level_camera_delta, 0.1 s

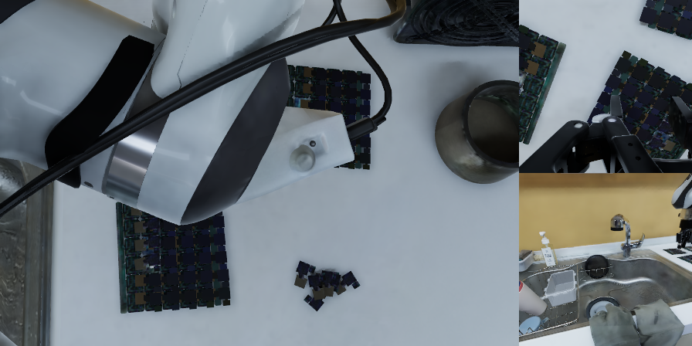R 23 656 198, -2 100 0, -94 -1 -35, 41. Camera 699, 12 97 23, 99 -12 0

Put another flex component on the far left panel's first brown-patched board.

R528498461500471499499
